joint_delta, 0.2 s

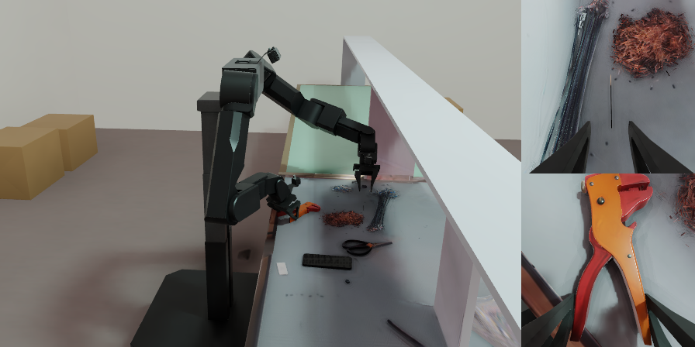R joints 5 28 67 -114 -8 -21 56, 273 -26 16, 33 36 -87, 75 -67 0, 72. L joints 49 -30 -63 62 30 -63 -26, 565 117 72, -4 -57 -82, -100 7 0, 40. Torso joints 72. Base. Camera 339 -1732 798, -9 93 -34, 99 10 0

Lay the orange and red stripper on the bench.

R488525505492470542479499 L500500500500500500500501 B500500500
